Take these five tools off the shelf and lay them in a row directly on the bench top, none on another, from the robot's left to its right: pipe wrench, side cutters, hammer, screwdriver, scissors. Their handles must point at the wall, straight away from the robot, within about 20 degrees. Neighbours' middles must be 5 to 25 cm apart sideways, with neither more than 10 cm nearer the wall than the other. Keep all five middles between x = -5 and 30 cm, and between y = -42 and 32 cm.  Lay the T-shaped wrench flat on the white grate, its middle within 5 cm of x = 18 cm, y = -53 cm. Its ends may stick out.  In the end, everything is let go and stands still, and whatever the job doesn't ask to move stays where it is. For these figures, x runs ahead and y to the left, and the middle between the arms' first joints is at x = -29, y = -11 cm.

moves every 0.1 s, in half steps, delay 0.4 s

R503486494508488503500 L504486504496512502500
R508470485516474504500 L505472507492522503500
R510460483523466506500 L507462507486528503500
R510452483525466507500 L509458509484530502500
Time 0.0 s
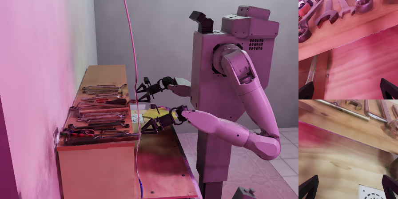C520 R480656690408537488476470592089e627675726 L491656567408537489502533594089e642675563

R510454477526464505500 L509456515482532500500
R508452477526462505500 L509454513480532500500
R506450477528462505493 L503454514480534500500
R505448474528462505493 L499452512480534502500
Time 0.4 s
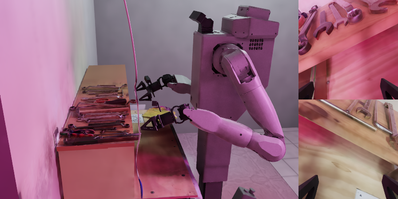C520 R481652688410538477463461584089e623671739 L492651568407536500515539591089e642671551

R501450470530460505493e412436598 L491454513478534502500
R497450472530460505500e404430593 L485450513478534502500
R490452475530460505494e399424586 L481450512478536502495
R488454477532460505500e395418580 L477450508476534502495
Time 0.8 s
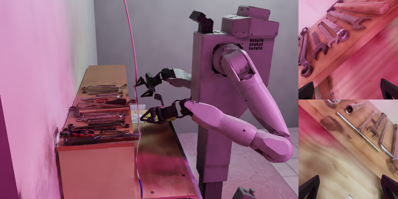C520 R482645684416541465447449567084e612663757 L493643571409538517536550579089e639662532

R484456478532462505495e394414572 L471454507476532502495
R482460480532462505500e397412562 L469452509476532504500
R480462482530462503495e400412552 L465454509476532504500
R480462484530462503500e403414543 L469464511480530500500
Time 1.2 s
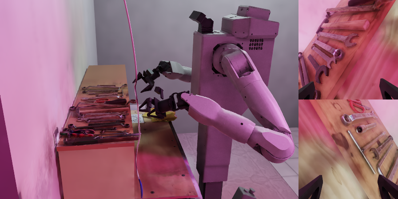C520 R481636680425546453434438543076e596652773 L492634575416541534553561559086e630650514

R485472488522474504500e435440528 L476470504486520501500
R483472490524472504500e432438521 L474470501488516503500
R488478495516482504500 L477478506490516501500
R488480497516482504500e459466508 L479482508490516499500
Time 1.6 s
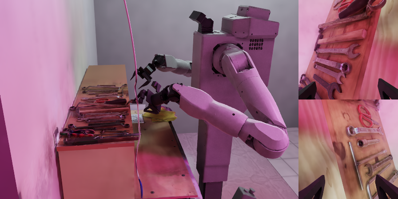C520 R478631676436554446429432517070e579639782 L487628578425548545564569535083e616637500

R492486495514484503500 L476472502488514503500
R492486495516482502492 L474472501488514503500
R492484495514484503492 L472476503488516501500
R488482495514482503500 L472476503490516503500
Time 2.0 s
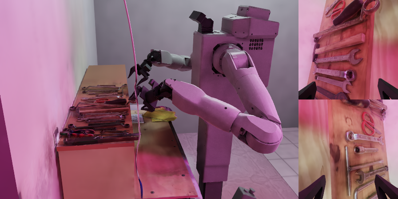C520 R475627674443560444429430498069e569630786 L483625580432553551569570520083e606629494

R490486497512484503500 L470472503488518503500
R486484497518478504500 L470476503490514501494
R492488495514484503500 L465476505488516501494
R486486495518480502500 L465476509490516503500
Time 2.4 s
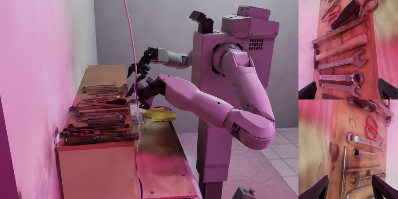C520 R473625674449565444430430483061e562626786 L479623581438557553570571506083e598625492

R492488495512484503500 L463476510490518503500
R485486492516480504493 L461478510488518501500
R492492497512486501493 L465480509490516501500
R487488493516480504500 L461482512490518501500
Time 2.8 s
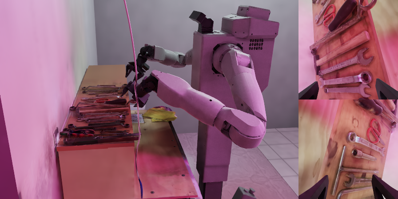C520 R470623674455570445434432468061e556624784 L474622581445563554571570492077e588624493

R492492495512484503500 L467486511490516501500
R485490492514480503500 L458486514488518501500
R492496495510486501500 L469488511490514499500
R485492492514482503500 L458486514490518499500
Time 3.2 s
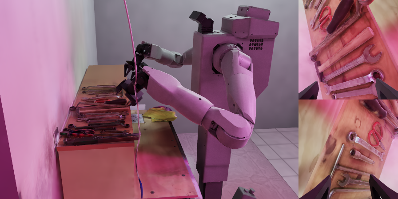C520 R468622673460575448439435454054e549623782 L468621582452569555570567476077e577626496

R492496497512488501500 L469490511492514499500
R486496495516482504493 L454490513486518499500
R478500496522474504493 L446494517480528498500
R473504491526468503493 L430492519476532498494
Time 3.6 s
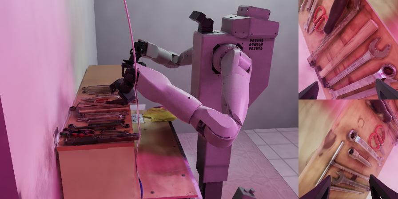C520 R465621673464579450445439443054e544623779 L462621583459574553568564464077e567626500

R469498489526470505500 L429486525476530498494
R469500489525470507494e448466477 L431486523476528496500e407444541
R469504489526470505500e450454481 L433488523476528496500e414430536
R466504495530468505500e450452481 L430492515472532495500e413426542
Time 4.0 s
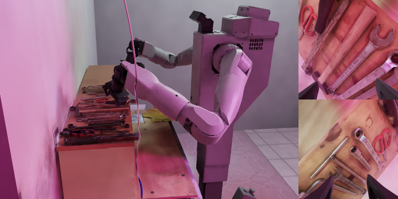C520 R461622673471585457456448426046e536622774 L454624584471583548563554444075e554625507

R460500498532468505500e448456473 L421490510466534495500e406424555
R461500490530468505500 L418490520466536495500e403424567
R467502489528470505500 L425492527466536495500e411426569
R483502488516482504500e475460491 L443486522476526498500e435434550
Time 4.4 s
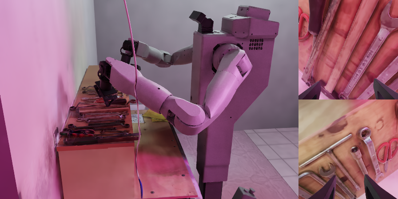C520 R456624671477592468474462411040e527619768 L444626587483591538553541426071e538619515

R489506491514486501500e482450502 L454484519482520498500e450440539
R483500504516486504500 L462484514484516500500
R479488506514486505500 L469486511486514501500
R488498501512490503500e486460499 L477494512488510499500e474454521
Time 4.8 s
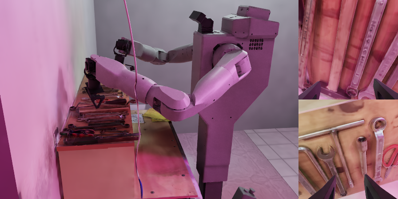C520 R448625670479596481493480402040e518612763 L432629588494597522538523410071e526609523

R495508493510490499500e486454501 L482500516490510497500e478448518
R492506499510488501500 L481486512490510499500
R484488500510490505500 L477476510492510501500
R488496499510490503500e488460497 L483486512490512499500e480454520
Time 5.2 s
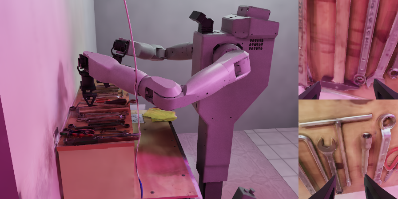C520 R445625670479597489502489401040e514606762 L426629588497599511529512405071e518601529

R495508493510488499500e486452497 L486498515490512497500e482448520
R496500500508492501500 L487490511494506499500
R494486501 L489474513
R500492500e500486504 L495480512e498480502
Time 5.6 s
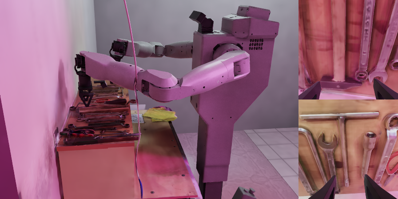C520 R443627669479597494509496400040e512600761 L423630589499600504522504403071e515594532

R506504501e502490504 L499492508e498486500
R506506503 L499492506
R504504502 L499492506
R504506502 L499494506
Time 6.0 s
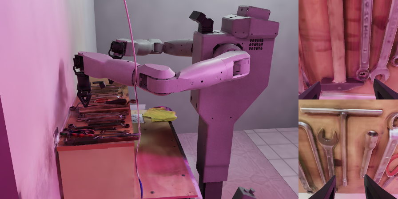C520 R442626668478598497513499401040e510594760 L421630589501600500519500402071e513589534

R504504502
hold
hold
hold
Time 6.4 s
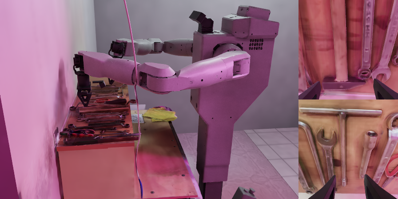C520 R442627668478598497513500401040e510593760 L421630590501600500518500402071e513588534

hold
hold
hold
R500504504500500500491 L502504504500500500481
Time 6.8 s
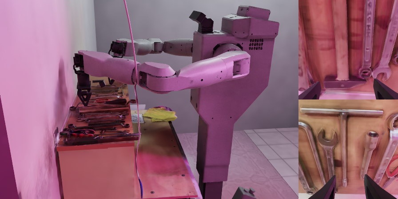C520 R442627669478598497513500401040e510593761 L421629590500600500518500402071e513587534

R497508508500502500491 L503508508500502500481
R497508508500502500495e505470511 L503510506500502500492e500472496
R497510508500502498495e503464510 L501514506500500500493e501462494
R495502510500502500495 L500502502498500502492
R489486505 L498490504500500504495
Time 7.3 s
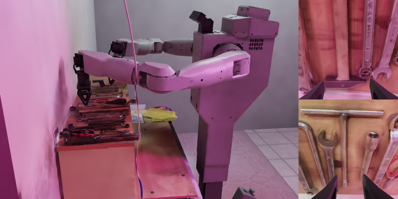C520 R442627669478598497513500401033e511593761 L421629591500600501518500402055e513587534

R494502503 L500502502
R498512502e501478506 L502514502e502482496
R500514502e501472506 L502514500e502480496
R493502505 L502508496498500500495
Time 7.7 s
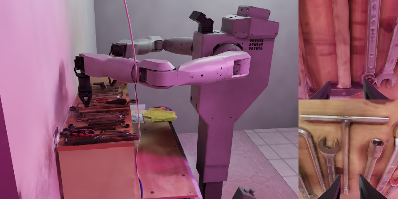C520 R443630670480598497513500401025e511589762 L422632592501600500517499402043e513583534

R490490501497502506500 L500502502502500502495
R494502501 L500504500
R498512504 L500512498
R500516502e500492500 L500514498
